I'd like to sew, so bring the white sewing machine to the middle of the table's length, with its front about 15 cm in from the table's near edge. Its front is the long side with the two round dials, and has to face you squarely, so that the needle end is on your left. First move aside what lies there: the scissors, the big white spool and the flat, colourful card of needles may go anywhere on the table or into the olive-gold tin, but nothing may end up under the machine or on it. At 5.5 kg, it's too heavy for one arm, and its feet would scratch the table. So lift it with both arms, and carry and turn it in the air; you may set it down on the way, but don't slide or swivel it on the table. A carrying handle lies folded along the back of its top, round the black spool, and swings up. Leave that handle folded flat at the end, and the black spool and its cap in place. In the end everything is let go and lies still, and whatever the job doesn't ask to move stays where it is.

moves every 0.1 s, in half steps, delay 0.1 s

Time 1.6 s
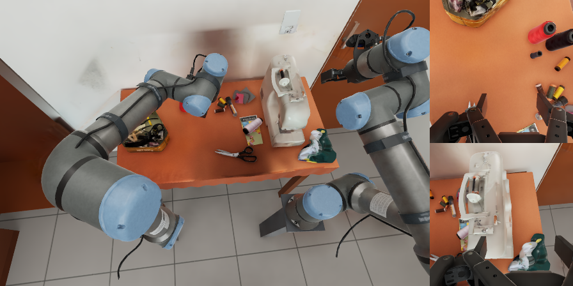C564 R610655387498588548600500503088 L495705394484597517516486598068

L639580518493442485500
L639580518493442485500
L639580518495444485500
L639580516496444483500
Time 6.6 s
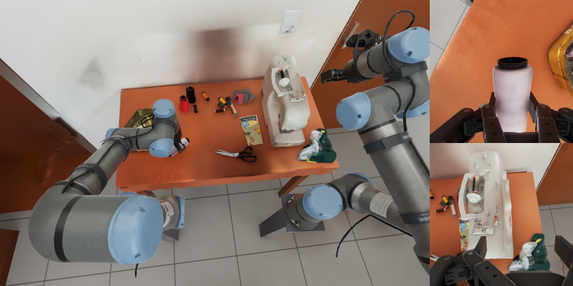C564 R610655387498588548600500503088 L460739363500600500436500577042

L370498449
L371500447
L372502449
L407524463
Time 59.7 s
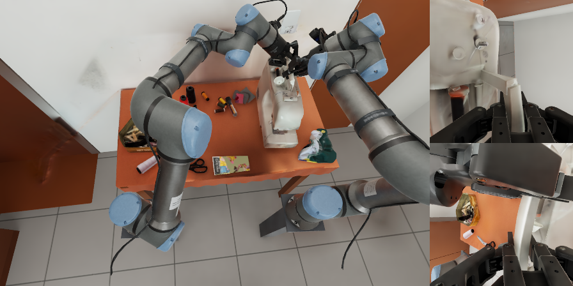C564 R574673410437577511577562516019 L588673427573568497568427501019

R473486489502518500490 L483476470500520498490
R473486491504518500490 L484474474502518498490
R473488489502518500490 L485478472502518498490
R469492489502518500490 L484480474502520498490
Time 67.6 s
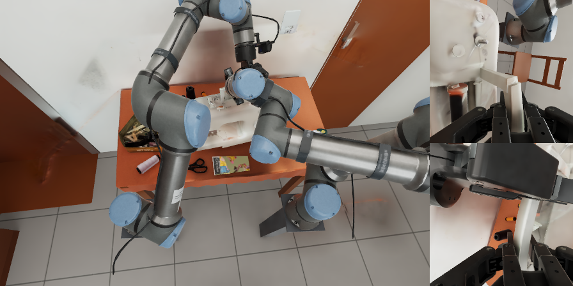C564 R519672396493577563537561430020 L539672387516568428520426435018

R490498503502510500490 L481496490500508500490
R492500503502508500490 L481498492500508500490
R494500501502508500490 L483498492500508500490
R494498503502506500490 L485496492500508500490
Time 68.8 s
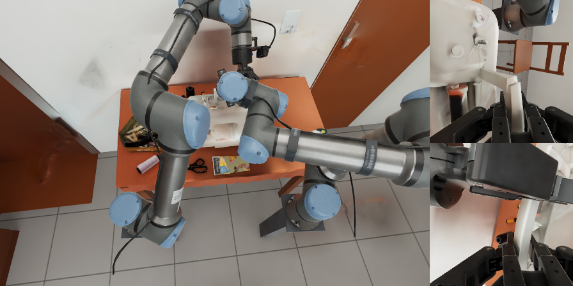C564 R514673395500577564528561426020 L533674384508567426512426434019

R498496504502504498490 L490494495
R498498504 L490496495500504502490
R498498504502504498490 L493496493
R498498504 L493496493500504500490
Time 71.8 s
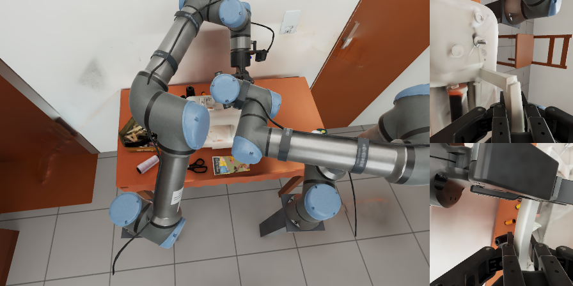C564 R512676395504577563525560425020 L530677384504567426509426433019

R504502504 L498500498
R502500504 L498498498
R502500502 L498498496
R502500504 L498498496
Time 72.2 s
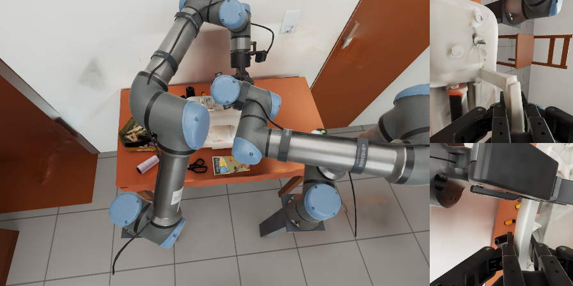C564 R512677395504577563525561425020 L530678384504567426509426433019

R502502504 L498500496
R502502504
R504502502 L496500498
R506504501 L496500498
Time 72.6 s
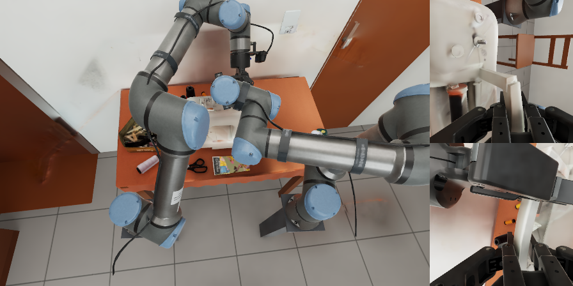C564 R512677396503577564525561425020 L530678384504568426508426433019

R506506501 L496502498
R506506501 L494502499
R506506503 L496502500
R506506503 L496502500
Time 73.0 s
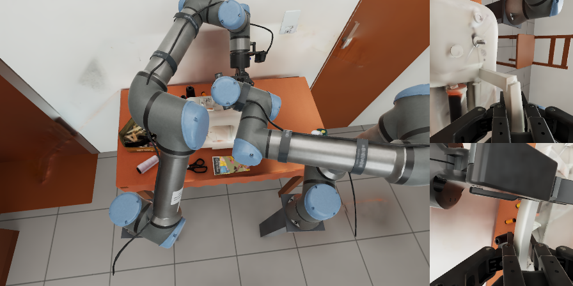C564 R512677395503577564525561425020 L530678384504568426508426433019

R504506502 L496502500
R504506502
R504506502
R506504503
R506504503
R506504503
R506504503
R506504503
R506504503
R506504503
R506504503500500496514 L500500498498500500514
R506504503 L500500498498500500505
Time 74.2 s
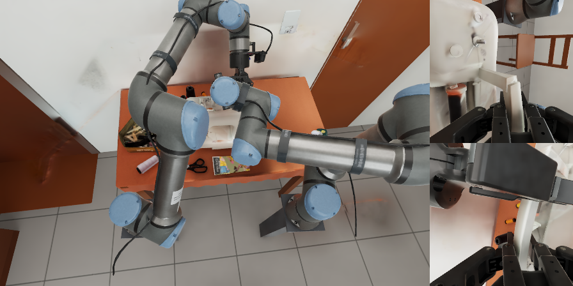C564 R512678396503577564525561425020 L529678384504568426508426433019

R506504503 L500500498498500500505
R504504500500502498496
R504504500500502498490
R504504500500500500491
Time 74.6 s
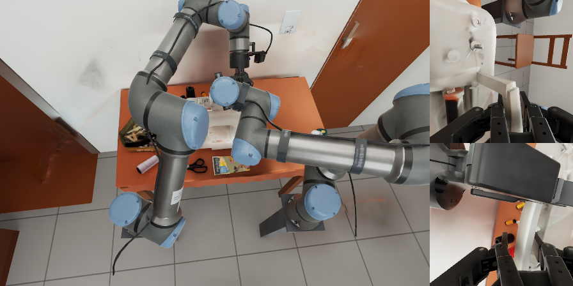C564 R512678396504577564525561425028 L529678384504567426508426433024

hold
hold
hold
hold
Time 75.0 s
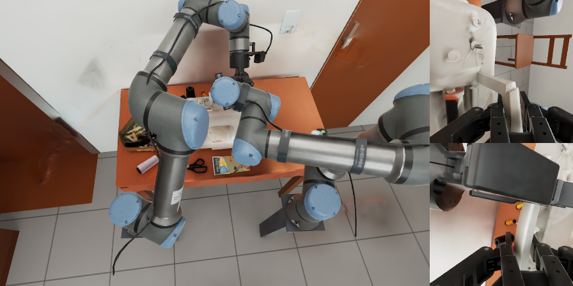C564 R512678396504577564525561425024 L529679384504567426508426433024

hold
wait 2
R500500500500500500516 L500500500500500500516
R500500500500500500516 L500500500500500500516
R500500500500500500515 L500500500500500500516
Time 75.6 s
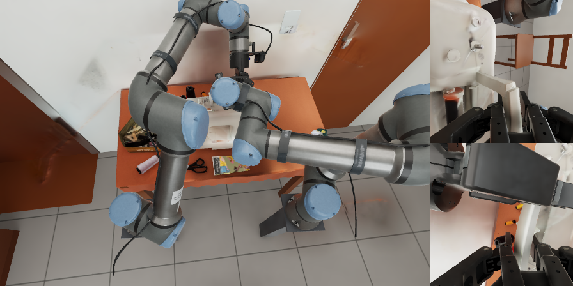C564 R512678396504577564525561425031 L529678384504567426508426433030

L500500500500500500505
hold
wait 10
R498474478 L499500508510492505500
R496450457 L498498516519486512500
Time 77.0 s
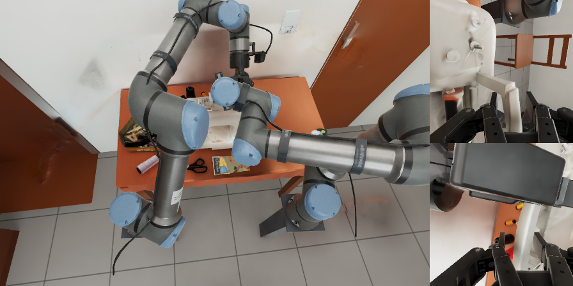C564 R512678396504577564525561425040 L529678384504567426508426433040

R498428438498502502500 L498498524525484514500
R504428434 L497496528525488512500
R524428422487504507540 L497498532524496504500
R539430413481504510540 L496500536526504499500
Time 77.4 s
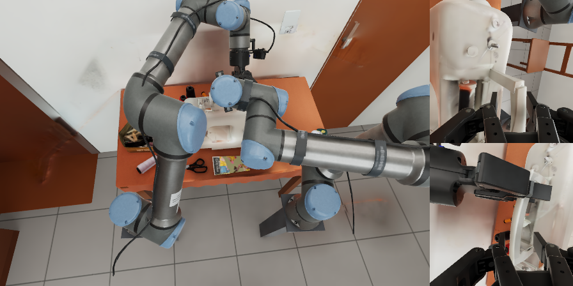C564 R513667385504578563524560424040 L529679388505577436520437425040

R551430407473506513540 L496504542523512492500
R551430407473504511534 L496506546523516492500
R551430407473504511521 L495514550509518489500
R551430407475504512508 L497522552501518488500
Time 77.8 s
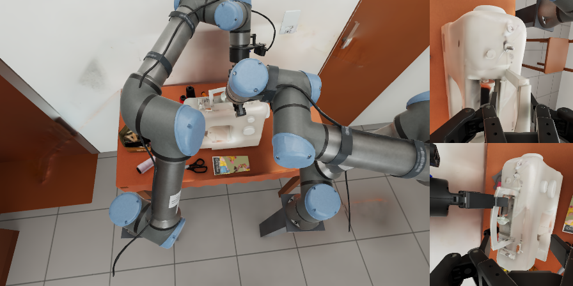C564 R521656371501585552519551416079 L529679394504584446513446417040

R532454439483504508500 L498532546483516488500
R513480473494502503500 L498536538475514490500
R500500498 L497544532471512489500
L499546528475512488500
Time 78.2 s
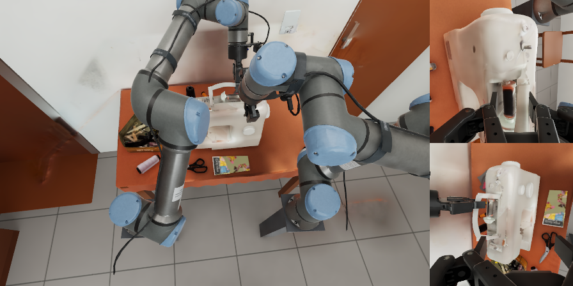C564 R527647360497591542514542410088 L528685403504579439500439421040

L500546524481512488500
L500544524485512488500
L498534516493508491500
L499526510497506494500
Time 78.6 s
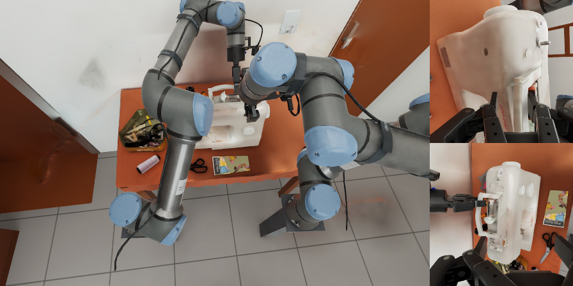C564 R527647359497591542514542411088 L528693408505571430489431429040

L500514502
L500508500
L498506500
hold
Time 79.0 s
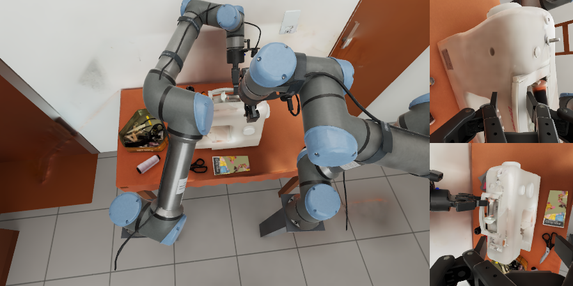C564 R527647359497591542514542411088 L528696408505571429486430429040

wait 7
L500502500
hold
hold
hold
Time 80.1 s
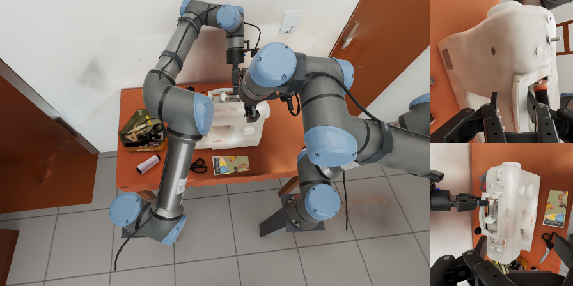C564 R527647359497591542514542411088 L528696408505571429486431429040

hold
hold
L500504500
L500504500
L500504500
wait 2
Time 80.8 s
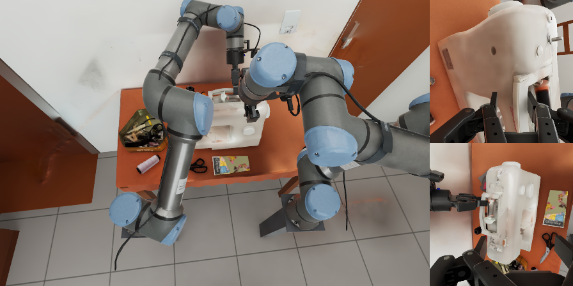C564 R527647359497591542514542411088 L528697408505571429486431429041

hold
L500504500
L500504500
L500504500
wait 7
L502488504502502498500
L501474508
L499450508
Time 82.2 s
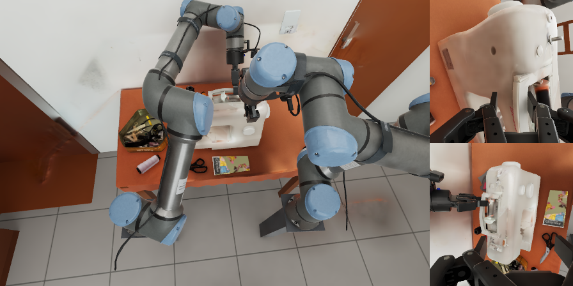C564 R527647359497591542514542411088 L528695408505571430486431429041

L499440506502500500500
L486424503504498500540
L474420499508498503540
L442422496512494505540
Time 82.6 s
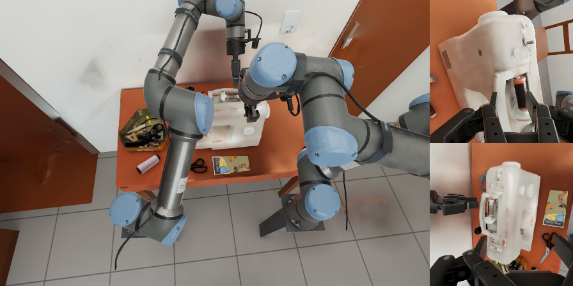C564 R527647359497591542514542411088 L527684409505573432485433427047

L420420494519492508535
L402424492521490508523
L404426493523492508511
L402428492523492508500
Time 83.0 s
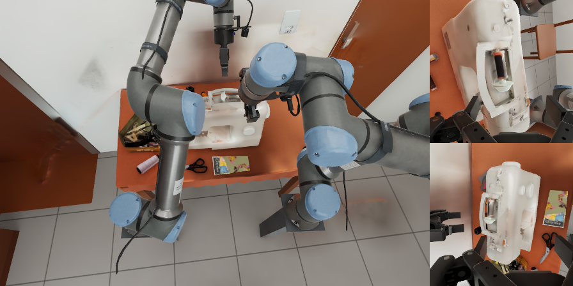C564 R527647359497591542514542411088 L513670408505580440492441420088

L402428492523492508500
L436452496514494505500
L474478499506498503500
hold
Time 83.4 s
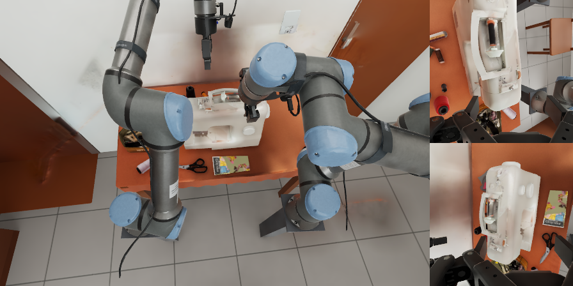C564 R527647359497591542514542411088 L498659407503587451497451413088

L502504500
L502504500
L502504500
hold
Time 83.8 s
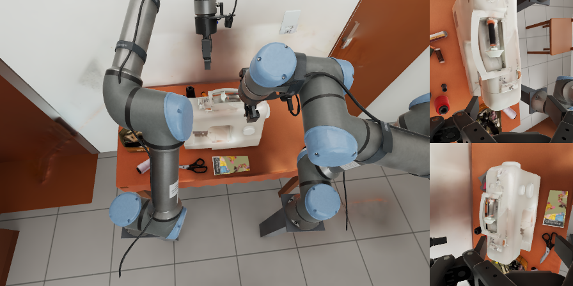C564 R527647359497591542514542411088 L498659407503587451497451413088

hold
hold
hold
hold
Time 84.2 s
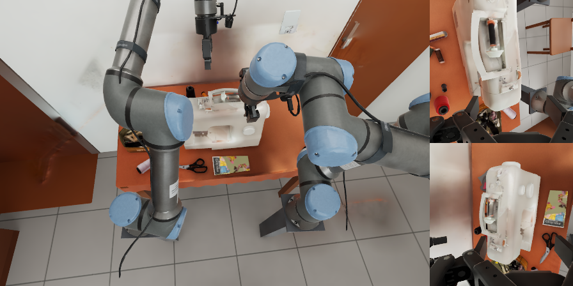C564 R527647359497591542514542411088 L499659407503587450497451413088

hold
hold
hold
hold
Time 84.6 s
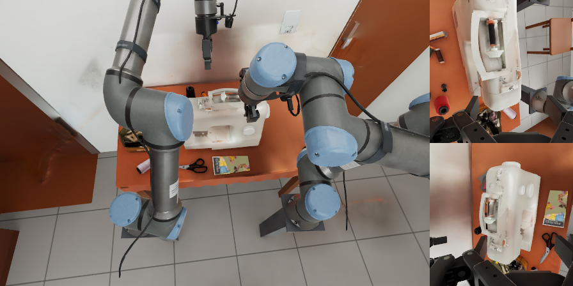C564 R527647359497591542514542411088 L499659407503587450497451413088

hold
hold
hold
hold
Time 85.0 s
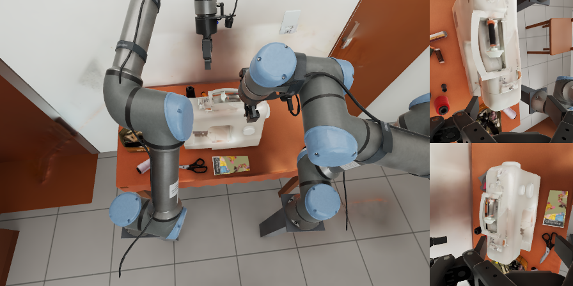C564 R527647359497591542514542411088 L499659407503587450497451413088

done
